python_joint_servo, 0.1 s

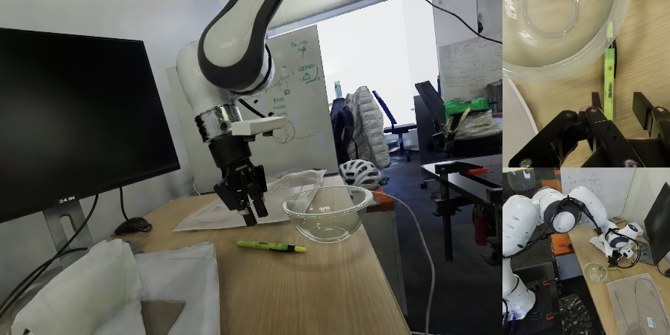R joints 13 41 -5 -99 10 128 19, 611 109 70, -19 6 -98, 32 95 0, 39. Camera 463 565 242, 29 -95 -15, -95 -25 -21
arm.servo_j([0.229, 0.711, -0.091, -1.721, 0.178, 2.243, 0.332])
arm.gripper.move(0.039)

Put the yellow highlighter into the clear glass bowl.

arm.servo_j([0.232, 0.761, -0.085, -1.749, 0.190, 2.349, 0.330])
arm.gripper.move(0.040)
